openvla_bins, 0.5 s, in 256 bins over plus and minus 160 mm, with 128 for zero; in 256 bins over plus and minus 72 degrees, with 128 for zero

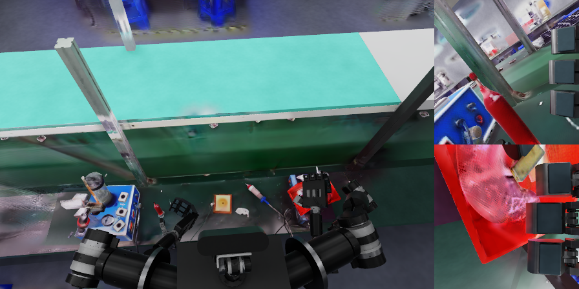R 483 238 1318, 52 39 76, -60 80 1, 13, tips -108 -72 125, -94 -92 117, -67 -105 118, -44 -123 113. L -253 353 1316, -83 -46 33, 56 -70 45, 56, tips -111 61 134, -117 124 136, -93 143 134, -69 162 127. Camera 1380, -1 -55 -84

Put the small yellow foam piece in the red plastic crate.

139 138 139 126 128 129 27 128 128 128 128 128 128 128 128 128 128 128 128 128 128 128 128 128 128 122 128 128 128 128 128 128 128 128 128 128 128 128
